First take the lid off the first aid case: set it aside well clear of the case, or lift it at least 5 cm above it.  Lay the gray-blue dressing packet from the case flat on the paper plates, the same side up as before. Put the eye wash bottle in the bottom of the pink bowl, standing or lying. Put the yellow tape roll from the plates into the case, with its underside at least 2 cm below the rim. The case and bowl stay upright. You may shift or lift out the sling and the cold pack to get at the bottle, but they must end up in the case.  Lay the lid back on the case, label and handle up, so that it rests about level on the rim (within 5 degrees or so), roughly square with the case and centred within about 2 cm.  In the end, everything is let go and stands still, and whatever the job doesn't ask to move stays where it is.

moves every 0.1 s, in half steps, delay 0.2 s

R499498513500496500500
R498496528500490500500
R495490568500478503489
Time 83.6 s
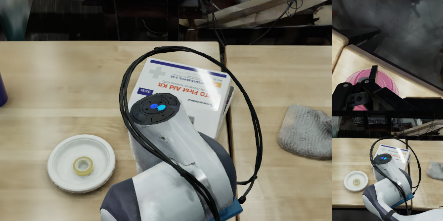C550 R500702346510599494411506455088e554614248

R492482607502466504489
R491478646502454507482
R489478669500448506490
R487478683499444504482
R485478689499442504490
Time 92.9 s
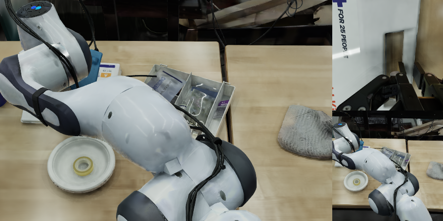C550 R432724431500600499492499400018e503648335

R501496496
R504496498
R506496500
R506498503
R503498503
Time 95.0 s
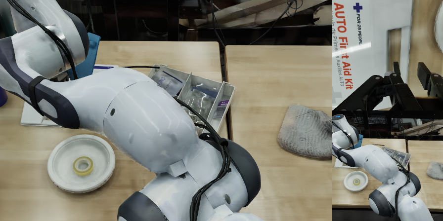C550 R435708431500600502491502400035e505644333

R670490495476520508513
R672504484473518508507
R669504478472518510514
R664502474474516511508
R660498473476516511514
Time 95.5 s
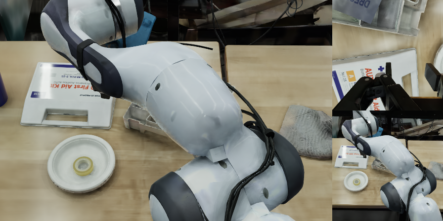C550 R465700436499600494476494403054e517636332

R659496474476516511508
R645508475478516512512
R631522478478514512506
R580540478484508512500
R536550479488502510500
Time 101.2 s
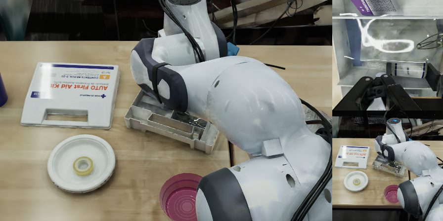C550 R508717438503600506461507408051e532622320

R491402495
R491432495
R491458495
R490474496
R490478496
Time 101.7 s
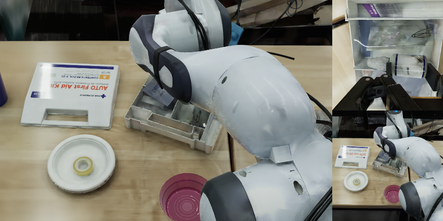C550 R508704438503600507460507409051e533620318

R490478496
R490478496
R490480499
R490486499
R492492500
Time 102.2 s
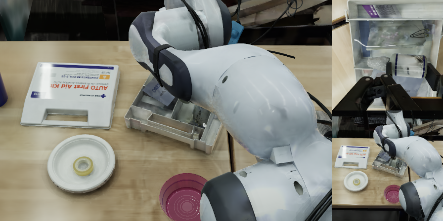C550 R508703438503600506460507409051e533620318

R493498499
hold
hold
hold
hold
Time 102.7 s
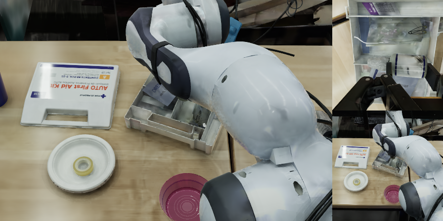C550 R507701438503600506461506408051e532620318

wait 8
R498500485
R499498469499500501490
R498496428496500502490
R498492387494500503490
R499486347493500505490
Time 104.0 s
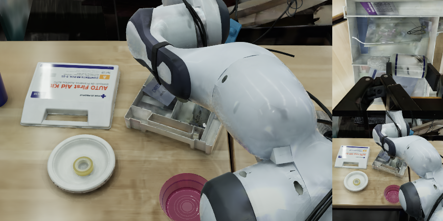C550 R507702437503600504461505408051e533619316

R500482322493502505490
R500482307493502505490
R501486300493504505490
R502488299493506505490
R502492302494506503490
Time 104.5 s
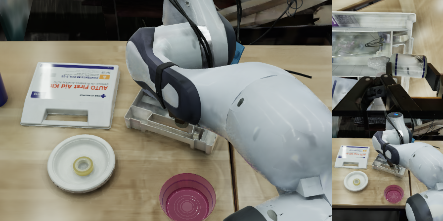C550 R505700414500600499463499407051e537612301

R502494305494506503490
R501496306494506503490
R504522336496506504490
R505548367497506503490
R506578413500506503490
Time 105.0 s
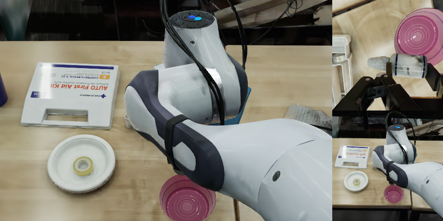C550 R504698382498600492463492407051e544608277

R505598453501508501490
R500588479504508501490
R497570492504506501490
R496548499504506501490
R493534502504506501490
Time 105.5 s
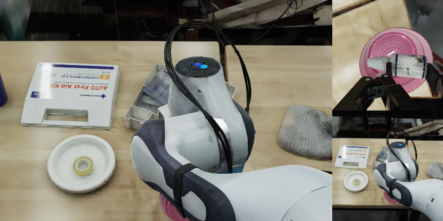C550 R506711368497599490462490408051e547609267

R492522503504504501490
R492514503504504501490
R492510503504504501490
R492508503504504501490
R493508502504504501490
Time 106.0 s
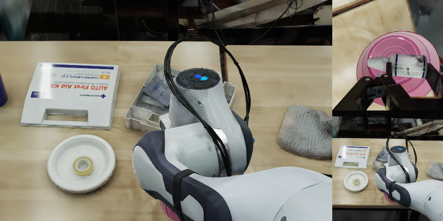C550 R506716368498599490462490408051e546609268

R494506500
R496504499
hold
hold
R504498501
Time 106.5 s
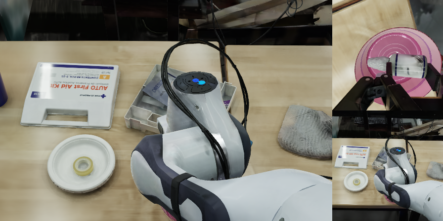C550 R504717368497600492461491408051e547609269

R504498501
R503498500
hold
hold
hold
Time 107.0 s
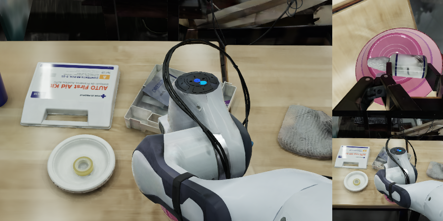C550 R505717368497600492460491409051e547609269

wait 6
R503500500500500500514
R503500500500500500510
R503498500500500500510
hold
R501482499
R501466499
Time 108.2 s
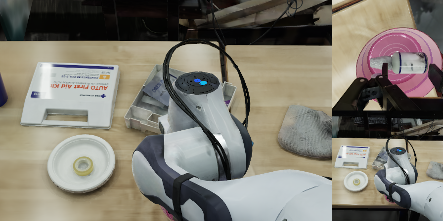C550 R505716368496600492460491409062e547609268

R490424505
R481386509
R434400534500500497500
R391428555501500496500
R356470566500502494500
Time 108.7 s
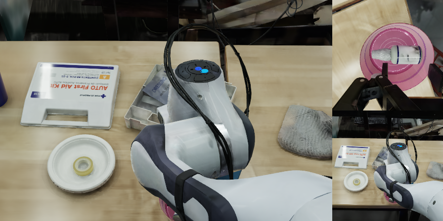C550 R503707369495600494461493408062e548609267

R338502577497502492500
R331516587497502492500
R329522599498502493500
R331520606501502493500
R329520607501502493500
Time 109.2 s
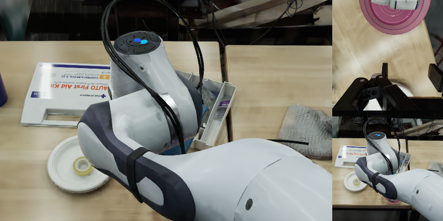C550 R479699379497600498461497408062e541609278

R350544596503502494500
R371570582
R414580559
R447580544
R470552530
